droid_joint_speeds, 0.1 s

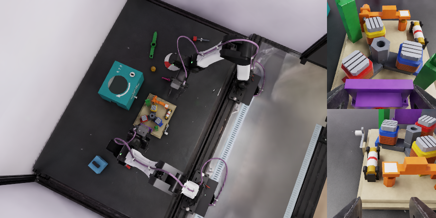R joints 14 107 44 6 -64 -55, 299 -76 61, 2 93 -37, 100 -1 3, 40. L joints -3 115 72 -45 60 87, 352 140 79, -2 -87 -50, -100 3 0, 53. Camera 192 275 1369, 9 -20 -98, -90 -43 0

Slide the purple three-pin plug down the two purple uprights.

[0.00, 0.00, 0.00, 0.00, 0.00, 0.00, 0.54, 0.01, 0.06, -0.02, 0.07, 0.00, 0.02, 0.86]
